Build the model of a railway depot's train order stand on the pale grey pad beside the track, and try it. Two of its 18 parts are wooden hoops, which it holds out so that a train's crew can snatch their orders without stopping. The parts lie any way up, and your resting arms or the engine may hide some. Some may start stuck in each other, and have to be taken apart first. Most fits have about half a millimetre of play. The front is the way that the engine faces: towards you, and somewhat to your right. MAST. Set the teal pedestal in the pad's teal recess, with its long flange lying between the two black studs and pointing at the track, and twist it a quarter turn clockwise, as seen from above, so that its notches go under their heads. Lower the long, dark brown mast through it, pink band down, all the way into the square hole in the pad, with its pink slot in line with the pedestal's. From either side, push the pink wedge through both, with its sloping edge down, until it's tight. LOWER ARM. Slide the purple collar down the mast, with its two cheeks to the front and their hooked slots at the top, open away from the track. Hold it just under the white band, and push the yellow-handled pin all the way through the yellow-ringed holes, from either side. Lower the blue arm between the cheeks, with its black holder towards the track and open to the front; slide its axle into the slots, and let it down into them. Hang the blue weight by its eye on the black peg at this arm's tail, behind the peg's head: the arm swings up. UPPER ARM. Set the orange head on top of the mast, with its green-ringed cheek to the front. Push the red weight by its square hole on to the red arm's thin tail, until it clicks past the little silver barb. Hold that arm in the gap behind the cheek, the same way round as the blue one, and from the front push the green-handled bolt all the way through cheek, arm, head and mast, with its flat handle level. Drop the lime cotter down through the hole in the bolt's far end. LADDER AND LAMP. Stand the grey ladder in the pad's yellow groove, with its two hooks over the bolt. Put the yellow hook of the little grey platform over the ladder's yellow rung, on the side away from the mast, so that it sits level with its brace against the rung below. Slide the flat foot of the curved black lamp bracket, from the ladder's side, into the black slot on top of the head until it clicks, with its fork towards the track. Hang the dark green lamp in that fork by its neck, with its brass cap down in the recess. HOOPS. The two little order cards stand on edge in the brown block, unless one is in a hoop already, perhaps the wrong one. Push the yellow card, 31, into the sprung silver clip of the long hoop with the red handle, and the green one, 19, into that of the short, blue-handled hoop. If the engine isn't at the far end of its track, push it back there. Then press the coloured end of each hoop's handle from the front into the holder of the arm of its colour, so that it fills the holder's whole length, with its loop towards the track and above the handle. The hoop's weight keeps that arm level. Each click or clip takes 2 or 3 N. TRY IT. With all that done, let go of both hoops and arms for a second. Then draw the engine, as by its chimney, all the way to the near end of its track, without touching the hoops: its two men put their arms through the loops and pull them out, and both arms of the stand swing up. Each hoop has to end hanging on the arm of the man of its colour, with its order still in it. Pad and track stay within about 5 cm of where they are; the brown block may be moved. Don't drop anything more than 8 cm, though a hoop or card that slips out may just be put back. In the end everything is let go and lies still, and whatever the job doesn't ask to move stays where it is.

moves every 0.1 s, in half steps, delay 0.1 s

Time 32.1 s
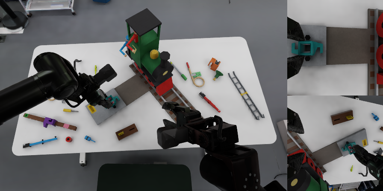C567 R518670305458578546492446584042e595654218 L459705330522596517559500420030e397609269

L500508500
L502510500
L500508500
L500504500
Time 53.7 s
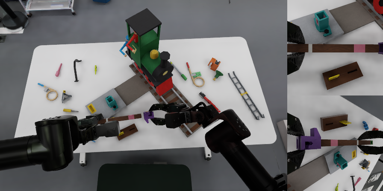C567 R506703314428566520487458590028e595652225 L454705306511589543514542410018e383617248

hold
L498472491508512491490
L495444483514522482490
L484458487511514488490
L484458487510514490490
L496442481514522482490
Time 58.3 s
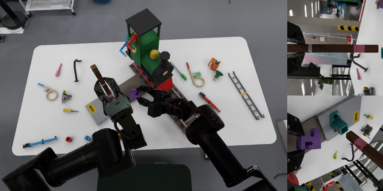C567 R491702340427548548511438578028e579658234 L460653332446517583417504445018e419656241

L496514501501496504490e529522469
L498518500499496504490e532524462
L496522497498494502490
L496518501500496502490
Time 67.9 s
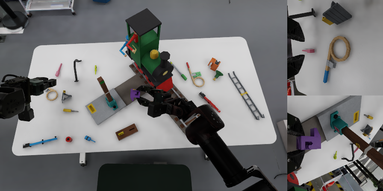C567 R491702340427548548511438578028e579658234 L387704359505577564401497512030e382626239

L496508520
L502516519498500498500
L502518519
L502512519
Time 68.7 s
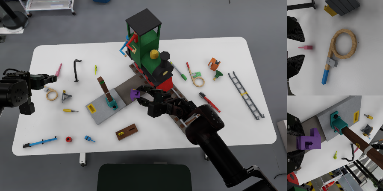C567 R491702340427548548511438578028e579658234 L385709365507579561401500511030e388628248

L504508509
L503504505
L504500503
L504498503
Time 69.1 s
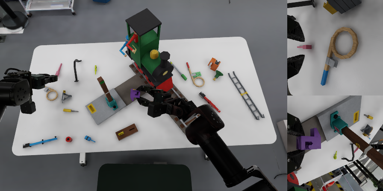C567 R491702340427548548511438578028e579658234 L385710366507579561401500511030e389628250

L504498503
L504500503
hold
hold
hold
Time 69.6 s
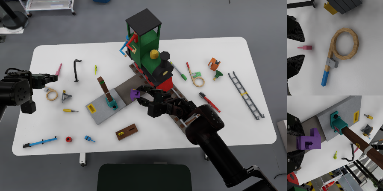C567 R491702340427548548511438578028e579658234 L385710366507579561401500512030e390628250

hold
L502508509500500500495
L503516513500500500495
L505518513
L504514511
L502508509
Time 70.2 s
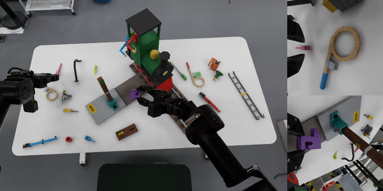C567 R491702340427548548511438578028e579658234 L386712369507579561401500512027e392629252

L502508509
L500510508
L500512508
L500510508
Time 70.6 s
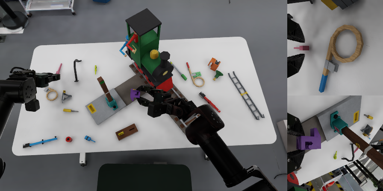C567 R491702340427548548511438578028e579658234 L386714370507578562401500512026e394629255

L501506504
hold
hold
hold
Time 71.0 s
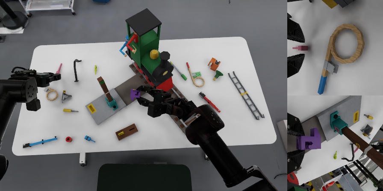C567 R491702340427548548511438578028e579658234 L386715371507579561401500512026e396629256

L500500500500500500474
L500500500500500500474
L500500500500500500482
L500500500500500500491
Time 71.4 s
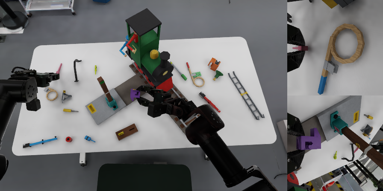C567 R491702340427548548511438578028e579658234 L386715371507578562401500512010e395629256

L500500500500500500491
L500500500500500500491
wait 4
R495458503507502487490 L500472500
R491414506511504476490 L502442498
R479392504513500476490 L515438485502508500491
R483410503510500480490 L530454465502516498491
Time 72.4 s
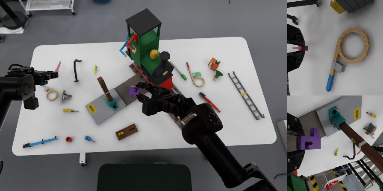C567 R491693341434554552505434575028e579658234 L387708371508578562401500513010e392628254

R485420505510502482490 L535472450500518498491
R483428505510502480490 L538482446502518500491
R481436504513502478490 L544490444502522500491
R481442502510500480490 L547498440502522498491
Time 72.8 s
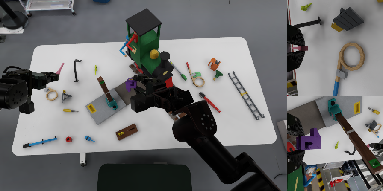C567 R489679343444560557496430571028e577657239 L395702362517577562403500525010e384625244

R481462502510500480490 L545498440502522498491
R484478507511502478490 L547500438500522498491
R483492503509502477490 L547500440500522498491
R485512503509502477490 L547500440502522498491
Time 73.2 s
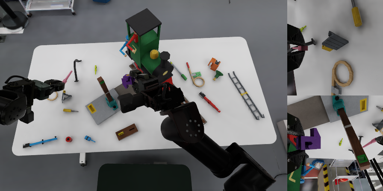C567 R487672344455564562486426566028e573655245 L405701351527576560408501540010e378622235

R487534505509502477490e487490524 L547502438502522498491
R487546503509502477490e487492522 L547504438500522498491
R487554503509502477490 L547506440500522498491
R487568503509502477490 L547506438502522498491
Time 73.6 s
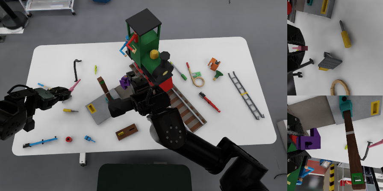C567 R485678345467566567475425561028e569654249 L415701340537574556416501554010e374617228

R487576501507502477490 L547508438502522500491
R489578502507502477490 L547510438500524500491
R487576501509502477490 L549510439500524498491
R489578502509502477490 L545510440502522498490
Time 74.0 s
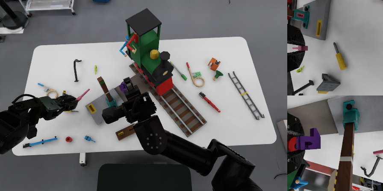C567 R483692346479566572465426557028e563655250 L425702329547572551426501567011e372613224

R492548498503502486490e475496511 L542516443500520500490
R497520495e495492515 L536520452500516500490
R497496504 L532518462500514498490
L525516468500512500490
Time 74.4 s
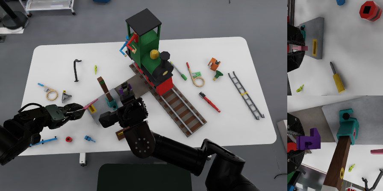C567 R481700346484566574460427556028e558655251 L433704319554571546435501576011e371612222

R504504501 L519512475500508500490
R504504499 L513506484
R502504498 L511506494500504500490
R502502500e507492514 L514504503
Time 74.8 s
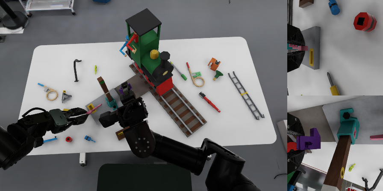C567 R481700346485565574460427556028e559654251 L437706315556571543439501579011e371612221

Re507490516 L518504504
R502496502 L516502503
L515502505
L515502505500502500490
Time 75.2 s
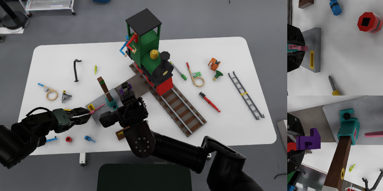C567 R482700346485566574459428556028e559653253 L439707316557571542440501580011e372614222

L509500504
hold
hold
hold
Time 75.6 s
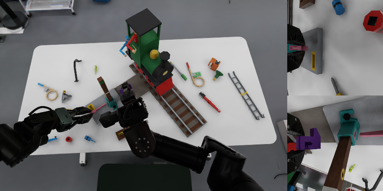C567 R482700346485566574459428556028e559653253 L441707317557570542440500580011e373616223

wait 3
L507500504
L513500509
L511498508
L509498508
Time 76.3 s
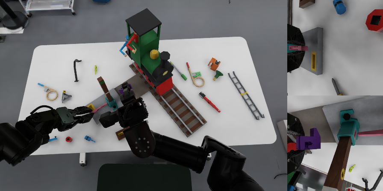C567 R482700346485566574459428556028e559653253 L442707317557571542440501580011e373617223

L511500508
L511500506
L511498508
L511500508
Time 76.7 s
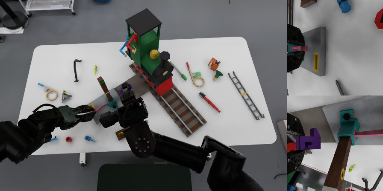C567 R482700346485566574459428556028e559653253 L444707319557571542440501580011e374619224

L511500508
L505500505
hold
hold
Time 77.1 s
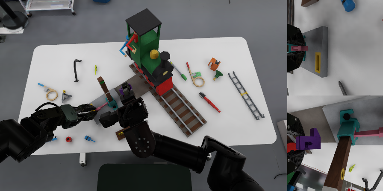C567 R482700346485566574459428556028e559653253 L446707320557571542440501580011e375620225

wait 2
L507500506
L514500511
L521498517
L521498517
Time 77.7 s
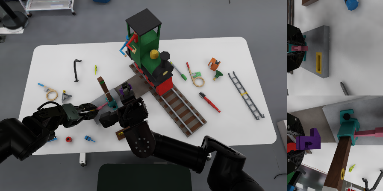C567 R482700346485566574459428556028e559653253 L448707321557571542440501580011e376622226

L520498514
L514498511
L513500509
L513500509
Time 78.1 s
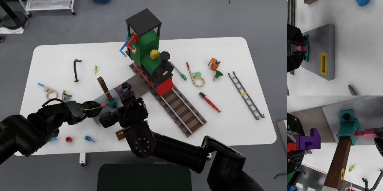C567 R482700346485566574459428556028e559653253 L451707324557571542440501580011e378625228

L513500509
L513500509
L513500509
L509500504
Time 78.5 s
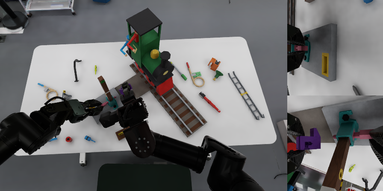C567 R482700346485566574459428556028e559653253 L452707325556571542440500580010e379626229

L508500500
L508500500
L508500500
L508500500
L508500500
L508500500
L506500499
L506500499
L508500500
L508498500
L506498499
L506500499
L506500499501502496516
L506500499501502496516
L507500497500500498514
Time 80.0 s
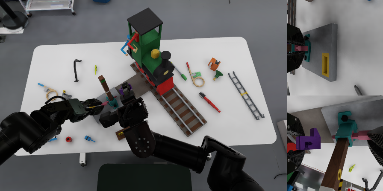C567 R482700346485566574459428556028e559653253 L453706326557570542440501580015e379626230

L503500496500500500507
hold
hold
hold
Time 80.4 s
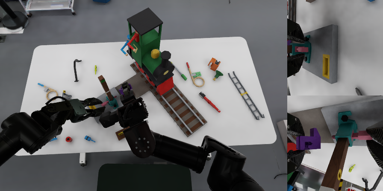C567 R482700346485566574459428556028e559653253 L454707326558570542441501580025e379626229

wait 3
L493492494
L486482489
L471466482
L464456476
L472472486
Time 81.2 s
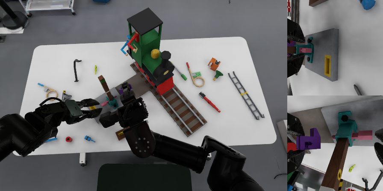C567 R482700346485566574459428556028e559653253 L450702323558570542441501581025e376622227

L491492496
hold
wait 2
L502500502e502500502
L498500510502502500500e501500506
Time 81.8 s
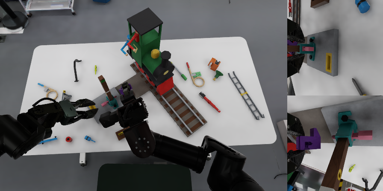C567 R482700346485566574459428556028e559653253 L448700322558570542441501580025e374618226

L494500521506506501500e501498513
L484502527510510502500e502494519
L477504532511514504500e501492523
L467506532511518506500e503488525
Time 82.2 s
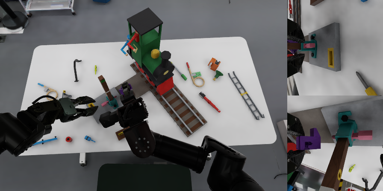C567 R482700346485566574459428556028e559653253 L447700325560568542445497584025e374617228

L459506532513520509500e502486529
L450510526514522513500e502482529
L441512519513526517500e500478529
L429512510510530520500e500476529
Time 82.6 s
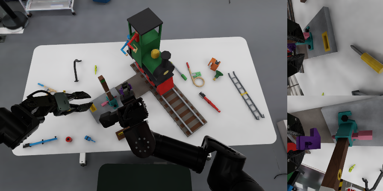C567 R482700346485566574459428556028e559653253 L440701330562568538460486591025e375614233

L416512503507530524500e501472525
L407512493507530526500e499472522
L403510486505530526500e498470518
L397508477501528527500e499472516
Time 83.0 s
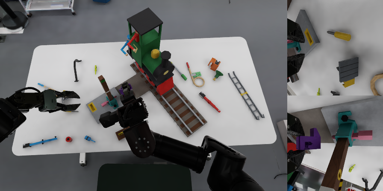C567 R482700346485566574459428556028e559653253 L424704329559576528485477596025e375609238

L397504475499524526500e498472512
L406500472498520522500e498476510
L415500474496516520500e499480506
L435500480497512516500e499484504
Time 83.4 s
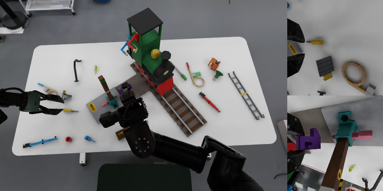C567 R482700346485566574459428556028e559653253 L406705323550585517505477597025e375605241

L461498490498506510500e500490502
L482498496e500496500
L494498499
L494500499
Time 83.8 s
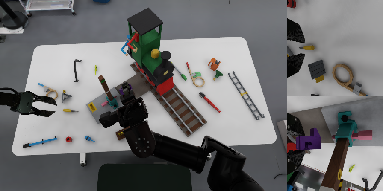C567 R482700346485566574459428556028e559653253 L400705321546588514511479597025e374603241

L494500499
L496500499
L496500499
hold
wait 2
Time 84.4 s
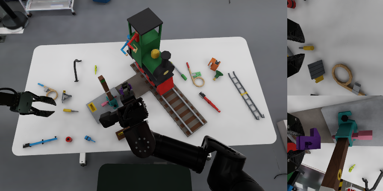C567 R482700346485566574459428556028e559653253 L399705321546588514510479597025e374603241

hold
L504508501
L507516504
L510520502
L510518500
L508516500
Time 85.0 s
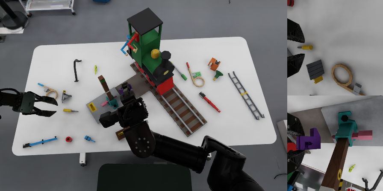C567 R482700346485566574459428556028e559653253 L400707321546588514510479597025e375604242

L508516502
L506518501
L504514499
L504508499
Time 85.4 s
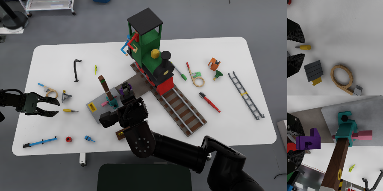C567 R482700346485566574459428556028e559653253 L402709322545588514510479597025e376605243

hold
hold
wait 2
L506512499
L510518502
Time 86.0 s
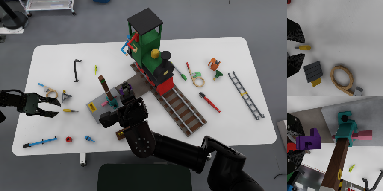C567 R482700346485566574459428556028e559653253 L402710322545588514510479597025e376605244

L512520500
L510516500
L506512499
L504512501
